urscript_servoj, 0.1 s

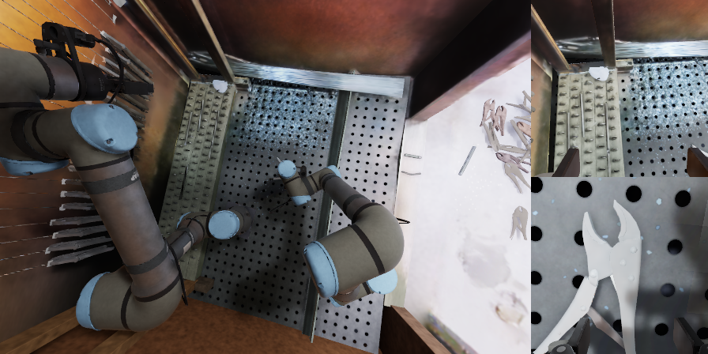R joints 132 -59 120 -151 -89 -240, 293 124 69, -2 -1 -100, -98 -20 2, 71. L joints 109 -107 78 -87 -97 16, 370 546 718, 48 0 -88, 2 -100 1, 87. Camera 186 61 1165, 7 17 -98, 27 -95 -14
servoj([2.2975, -1.0287, 2.0889, -2.6348, -1.5596, -4.1942]) # right
rq_move(47) # right
servoj([1.9015, -1.8723, 1.3623, -1.5203, -1.7016, 0.2745]) # left
rq_move(1) # left

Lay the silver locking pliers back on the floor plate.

servoj([2.2973, -1.0663, 2.0851, -2.5929, -1.5596, -4.1944]) # right
rq_move(1) # right
rq_move(0) # left
